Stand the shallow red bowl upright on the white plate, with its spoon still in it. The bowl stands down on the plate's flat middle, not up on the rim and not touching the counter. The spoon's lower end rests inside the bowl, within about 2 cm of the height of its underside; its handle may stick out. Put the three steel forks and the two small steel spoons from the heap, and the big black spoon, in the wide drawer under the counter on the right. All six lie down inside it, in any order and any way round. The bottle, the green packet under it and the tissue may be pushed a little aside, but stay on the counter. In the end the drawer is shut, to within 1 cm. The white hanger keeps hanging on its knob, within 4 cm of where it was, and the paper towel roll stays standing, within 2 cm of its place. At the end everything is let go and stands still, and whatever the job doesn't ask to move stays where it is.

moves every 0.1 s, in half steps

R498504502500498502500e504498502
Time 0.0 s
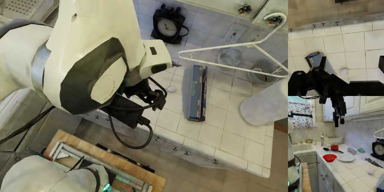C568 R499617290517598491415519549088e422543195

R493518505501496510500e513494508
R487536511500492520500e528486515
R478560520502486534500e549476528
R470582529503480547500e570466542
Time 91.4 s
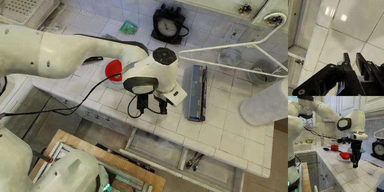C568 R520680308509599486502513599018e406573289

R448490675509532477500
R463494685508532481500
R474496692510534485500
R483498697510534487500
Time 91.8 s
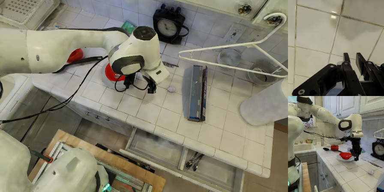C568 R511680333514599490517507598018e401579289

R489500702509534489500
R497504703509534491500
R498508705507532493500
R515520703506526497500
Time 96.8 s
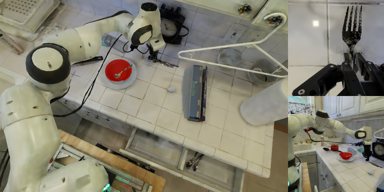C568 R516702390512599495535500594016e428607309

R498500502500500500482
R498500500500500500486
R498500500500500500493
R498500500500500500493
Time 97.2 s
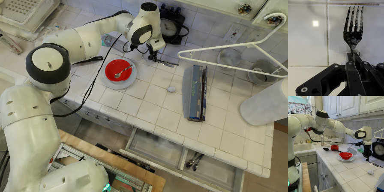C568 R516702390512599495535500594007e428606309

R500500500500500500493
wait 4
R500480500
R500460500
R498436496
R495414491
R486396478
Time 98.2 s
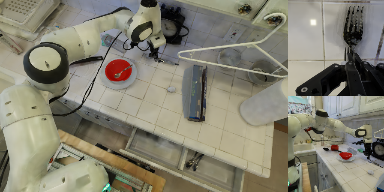C568 R517696392514599497535498594007e428605308

R480386463
R481412459494502503493
R480442461494502503493
R484470464494502503493
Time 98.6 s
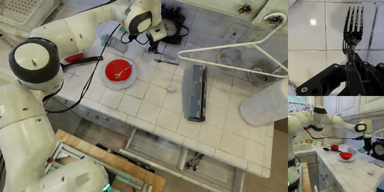C568 R516685392514599498535497594007e426599307

R490486467494502503493
R492490467494502501493
R493488471494500501493
R491486477
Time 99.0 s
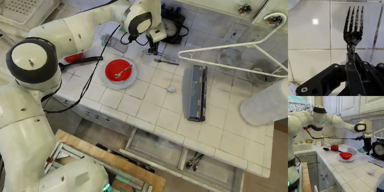C568 R515685389514599495535499594007e424598306

R492486485
R493488493
R498494498
hold
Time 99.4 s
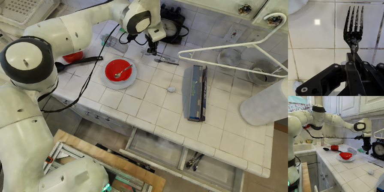C568 R514683387513599495535500594007e423596306

R504502502
R504504502
R504504502
R502504502
R502504502
R504504502
R504504502
R502504502
R502504502
R502504502
R502504502
R504504502
R504502504
R504502504
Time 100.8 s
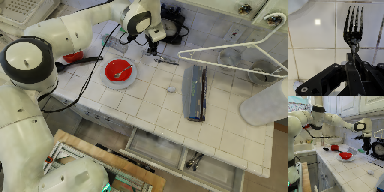C568 R514684387513599495535501594007e423596306

R502500504
R501500506
R500500504
R500500504
hold
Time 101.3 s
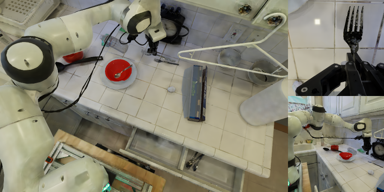C568 R514684387513599495535500594007e423597306

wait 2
R495488455507500491493
R494486447507500489493
R484472395514498480493
R470464356514498482493
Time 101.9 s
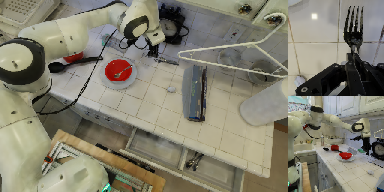C568 R516683382521598497534495594007e416596303

R463456319512496485493
R464458292504496496493
R471464283500496504493
R491472284495496511493
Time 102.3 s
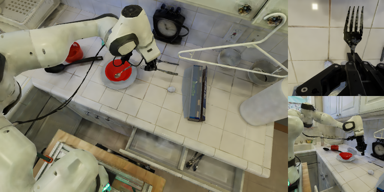C568 R513677356527596497531494595007e400590293

R506480287492498515493
R524486293488498517493
R533490298486498518493
R543492306488496519493
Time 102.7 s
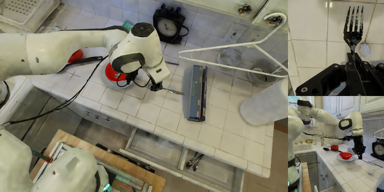C568 R520675328523597490530503595007e398584290

R550494312490496519493
R561498320494496519493
R571500325498498520493
R578500330500498520493
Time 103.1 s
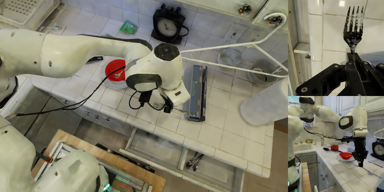C568 R532674302516597485528510595007e408579293

R582500334502496518493
R583498338504496519493
R583500342504496517493
R586502349506496517493e652454506
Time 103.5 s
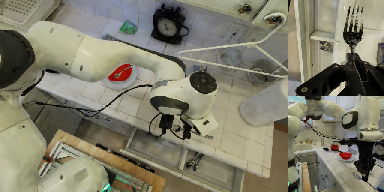C568 R547674277509598483527514595007e428575298

R591506357508496517493e663460497
R600518371512494519493
R605532379514494522493
R609544394519494526493
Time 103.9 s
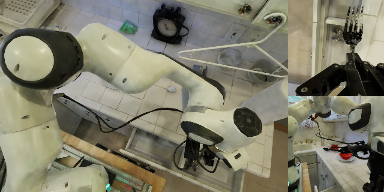C568 R563676255502599486524513596007e454573297

R613550406525494527493
R619550413527494527493
R622550417527494527493
R613562428527492525493
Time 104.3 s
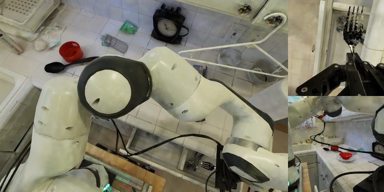C568 R582684239490600499521503598007e485575286

R600576437526490523493
R565604461524490515493
R534628484521490508493
R513642510526488501493
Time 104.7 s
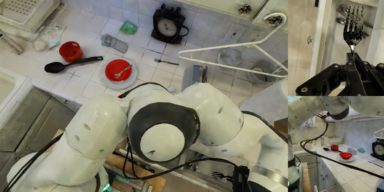C568 R593698232484598513518490598007e505583272

R503642523529488495493
R503628529534482486493
R505610527537476480493
R503586527537468476493
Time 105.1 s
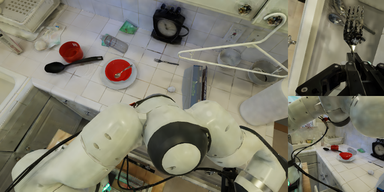C568 R592717236487595529507472596007e512591267

R501568528535464472493
R498552532530460469493
R492546533526460467493
R486542537522458466493
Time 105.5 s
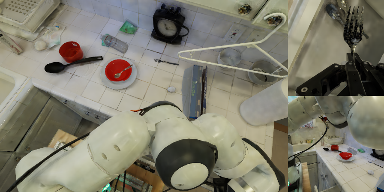C568 R593724241493590543482456588007e515593262

R478544536520456466493
R468550533514454467493
R460558530510454469493
R455564523502464480493
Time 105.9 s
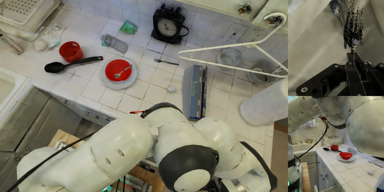C568 R590730246496586550455453576007e516595261

R454570515495476489493
R459566507490486497493
R466560500488494503493
R474546499488496503493
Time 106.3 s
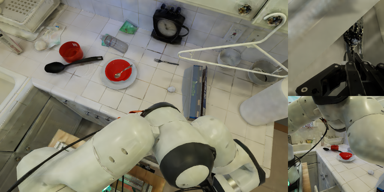C568 R585738248493587548448455573007e516599262

R482536498488498503493
R488526497490500501493
R491520495492502501493
R491516495494502501493
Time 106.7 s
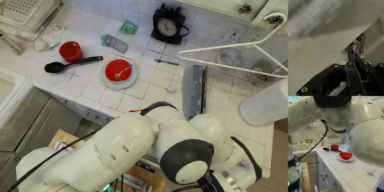C568 R584740248492588547447456573007e516600263

R491514495494502501493
R491514495494502501493
R491514495494502501493
R491512495494502501493
R492508497
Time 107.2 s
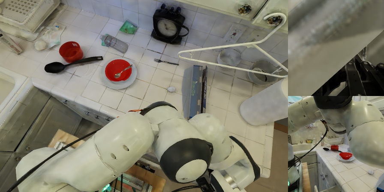C568 R584741248491589545447457573007e516601264

R496504500
hold
R498496498
R498494496
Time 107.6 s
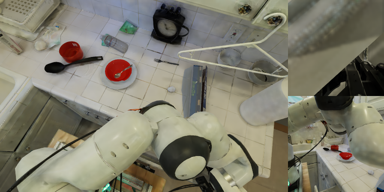C568 R584742248492590544448459575007e515602265

R498494496
R496496500
R498496502
R498496504
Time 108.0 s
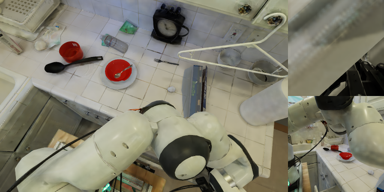C568 R584742247492590543448459575007e515602265

R498496504
R498496504
R500496504
R500496502
R500496502
R500496502
R500496502
R500496502
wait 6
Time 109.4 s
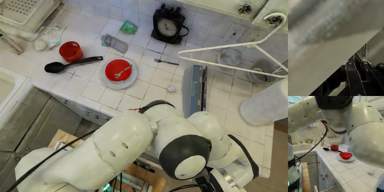C568 R583742248492589544448458575007e515601265

R500500500502500500514
R500500500502500500510
R500500498500500498509
hold
